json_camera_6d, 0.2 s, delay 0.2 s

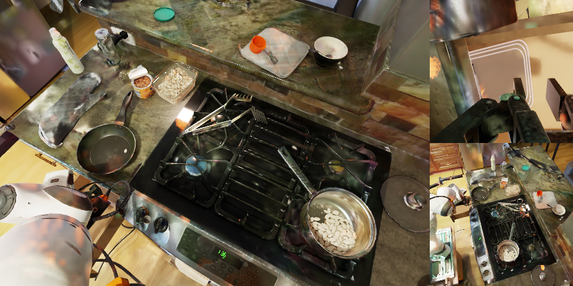R -396 207 783, 6 26 96, -60 78 -17, 26. Camera 987, 3 -47 -88
{"arm": {"position": [-0.396, 0.207, 0.783], "rotation": [0.797, 0.569, -0.204, -0.602, 0.780, -0.173], "gripper": 0.026}}

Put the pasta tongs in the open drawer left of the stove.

{"arm": {"position": [-0.384, 0.146, 0.729], "rotation": [0.453, 0.808, -0.377, -0.891, 0.421, -0.168], "gripper": 0.065}}
